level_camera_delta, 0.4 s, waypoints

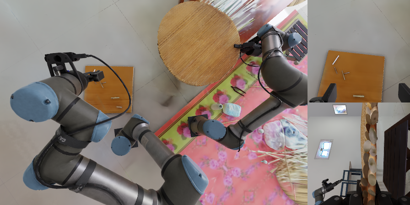R 611 752 442, -99 -3 11, -3 100 2, 16. L -243 527 162, -7 87 50, 99 0 13, 88. Camera 1081, 7 99 7, 100 -7 0

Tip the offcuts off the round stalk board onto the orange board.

R539569478499508502484
